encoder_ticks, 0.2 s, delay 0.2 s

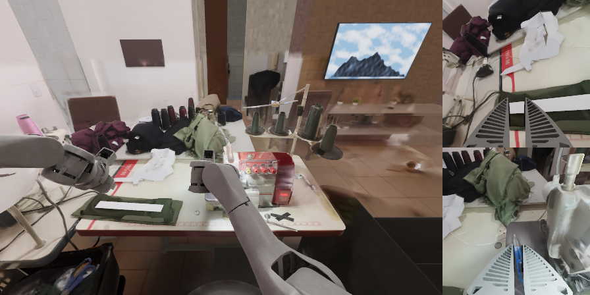R joints -51 19 -28 -88 28 -53 -56, 516 70 119, 76 -3 -65, -5 -100 -1, 15. L joints -63 82 158 -116 -94 33 42, 424 483 157, 60 31 -73, -8 -89 -44, 29. Base. Camera -117 26 645, 86 0 -51, 0 -100 -1
1463,2270,1725,1050,2369,1447,1409,15,1334,2980,3848,724,980,2418,2530,29,0,0,2048

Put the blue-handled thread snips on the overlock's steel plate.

1462,2267,1725,1051,2367,1450,1412,26,1334,2980,3848,724,980,2418,2530,30,0,0,2048
